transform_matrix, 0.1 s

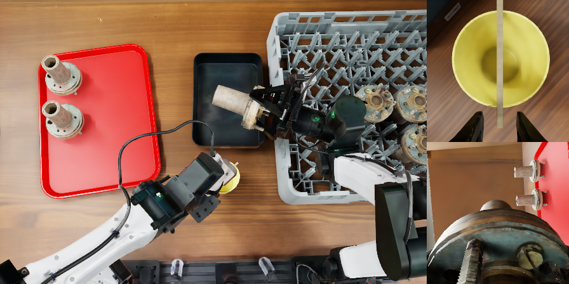R 340 -64 213, 36 93 -2, -5 -1 -100, 93. L 185 39 99, 28 -32 -90, -76 -65 0, 27. Camera 42 30 909, 30 -1 -95, -3 -100 0
right matrix: 0.933 -0.046 0.356 0.340 -0.357 -0.007 0.934 -0.064 -0.040 -0.999 -0.023 0.213; gripper: 0.093
left matrix: 0.587 -0.761 0.278 0.185 -0.689 -0.649 -0.323 0.039 0.426 -0.002 -0.905 0.099; gripper: 0.027

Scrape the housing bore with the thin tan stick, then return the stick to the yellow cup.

right matrix: 0.933 -0.047 0.356 0.340 -0.357 -0.008 0.934 -0.064 -0.041 -0.999 -0.024 0.213; gripper: 0.053
left matrix: 0.593 -0.761 0.264 0.183 -0.695 -0.649 -0.309 0.042 0.407 -0.001 -0.914 0.091; gripper: 0.026
